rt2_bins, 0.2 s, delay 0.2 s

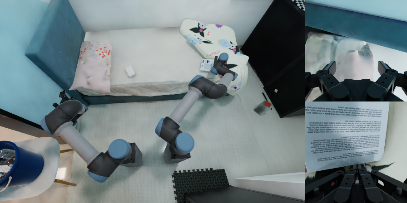R 815 -808 87, 39 -42 -82, 83 -22 51, 1. L 593 757 97, 96 6 -26, 24 27 93, 85. Camera -149 -3 1231, 46 -3 -89, -8 -100 -1

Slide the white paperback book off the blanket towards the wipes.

0 128 128 126 128 128 128 255 128 128 128 128 128 128 0
